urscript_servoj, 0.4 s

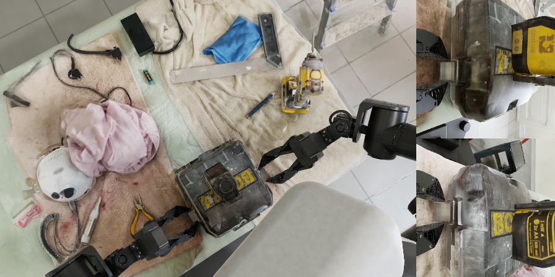R joints 10 -51 34 -86 -4 -21 46, 204 -156 17, 2 79 -61, 100 -2 1, 34. L joints 127 126 58 -92 30 -20 -9, 208 81 16, 0 -79 -61, -100 1 -1, 34. Camera 196 35 1076, 16 -10 -98, -52 -86 0
servoj([0.1825, -0.8895, 0.5940, -1.5091, -0.0781, -0.3706, 0.8045]) # right
rq_move(161) # right
servoj([2.2163, 2.1957, 1.0105, -1.6020, 0.5188, -0.3416, -0.1514]) # left
rq_move(161) # left

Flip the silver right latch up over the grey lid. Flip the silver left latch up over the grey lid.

servoj([0.2480, -0.9997, 0.5799, -2.0008, 0.0838, 0.2525, 0.7349]) # right
rq_move(255) # right
servoj([2.0177, 2.1775, 0.9859, -2.0269, 0.6033, 0.3278, -0.0605]) # left
rq_move(255) # left
